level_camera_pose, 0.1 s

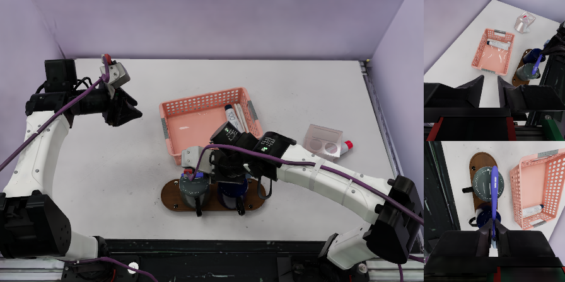R 21 788 374, -48 85 22, 0 -25 97, 8. L -203 687 518, 80 41 43, 47 0 -88, 33. Camera 952, -1 86 52, 100 1 0
R505697343452585522500475597008 L449672379580541543547500412033

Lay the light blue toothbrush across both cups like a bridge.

R504698343452585521499475597000 L449672379580542543547500412034
